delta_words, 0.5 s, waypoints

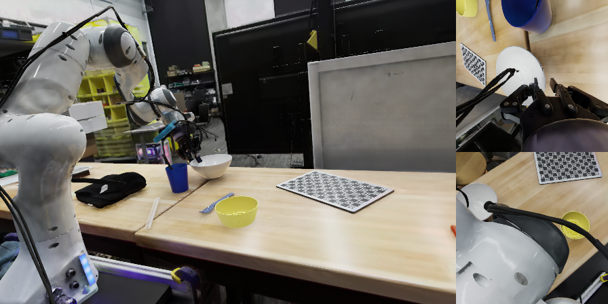R -175 308 1169, 38 88 -28, -72 47 52, 37. Camera 371, -3 23 97, 99 13 0

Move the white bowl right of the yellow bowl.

R right 1 away 2 tipleft 1 close 37
